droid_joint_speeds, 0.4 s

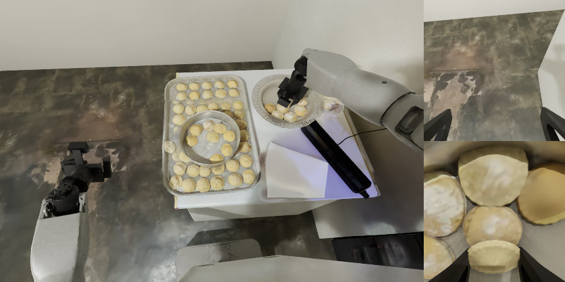R joints -57 -39 76 55 27 31 67, 685 -334 93, -3 3 -100, 67 75 0, 45. L joints -23 17 14 -112 8 38 9, 477 413 145, 80 7 -60, -2 -99 -13, 89. Torso joints -137. Base. Head -6 63. Camera 166 52 814, 45 -6 -89, -11 -99 1

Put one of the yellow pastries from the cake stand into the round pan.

[-0.04, -0.07, -0.03, 0.12, -0.06, -0.03, 0.10, 0.52, 0.00, 0.00, 0.00, 0.00, 0.00, 0.00, 0.00, 0.01, 0.000, 0.000, 0.000, 0.000, 0.00, 0.00]
